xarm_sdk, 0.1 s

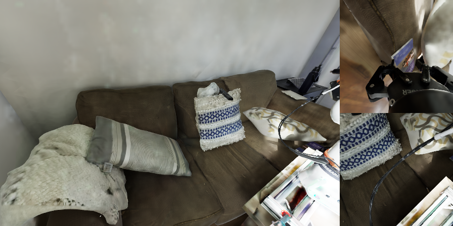R 43 -568 217, 61 -40 -68, 60 -34 73, 75. Camera 56 706 986, 71 -43 -56, -50 -87 4
arm.set_servo_cartesian([42.5, -567.8, 216.7, 133.1, 1.7, 58.7])
arm.set_gripper_position(720)

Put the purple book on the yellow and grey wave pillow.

arm.set_servo_cartesian([24.0, -565.7, 203.0, 130.4, 0.7, 59.7])
